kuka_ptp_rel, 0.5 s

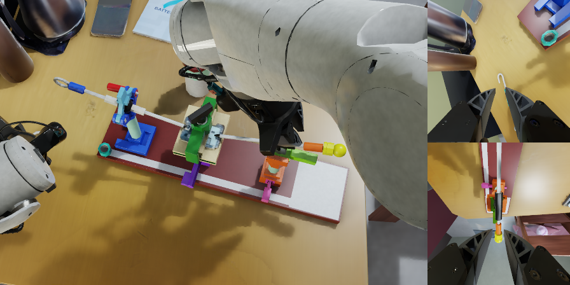R joints 35 -112 -66 -74 82 52 61, 399 -59 202, -7 -48 -87, 99 -12 -1, 22. L joints 65 -7 -31 -120 -51 56 23, 383 405 84, 52 31 -80, -55 -60 -59, 29. Camera 92 42 834, 40 4 -91, 11 -99 0

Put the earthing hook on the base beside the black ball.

R: GRIP(21.8)
L: PTP_REL {A1 -32.90, A2 -2.21, A3 25.55, A4 14.33, A5 -7.12, A6 3.53, A7 -21.94}
L: GRIP(29.3)
